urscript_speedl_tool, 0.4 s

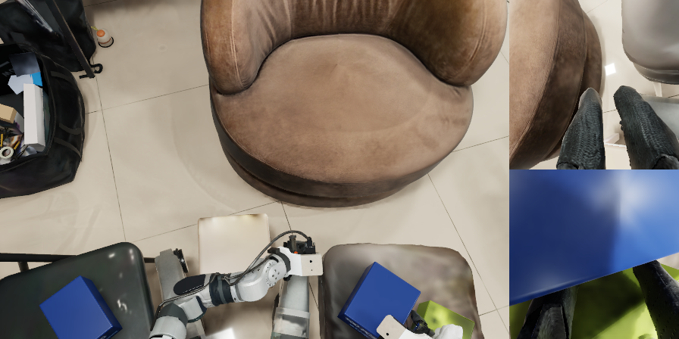R 377 1036 59, 13 84 53, 50 -51 69, 37. L 143 1011 233, 63 64 44, 10 50 -86, 8. Camera 1524, 1 92 40, 100 -1 0

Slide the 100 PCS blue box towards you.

speedl(in_tool([0.115, -0.002, 0.029, 0.04, 0.42, 0.02]), a=5) # right
rq_move(129) # right
speedl(in_tool([-0.005, 0.021, 0.017, -0.13, 0.09, 0.12]), a=5) # left
rq_move(227) # left
